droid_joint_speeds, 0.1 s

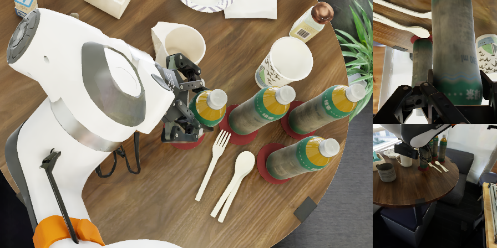R joints 31 30 -18 -89 -40 94 122, 629 -14 149, -9 -79 -61, 99 -11 0, 60. Camera 446 202 848, 22 -24 -95, -6 -97 24

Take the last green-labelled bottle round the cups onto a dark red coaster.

[0.05, -0.01, -0.06, -0.03, 0.00, 0.02, 0.03, 0.77]
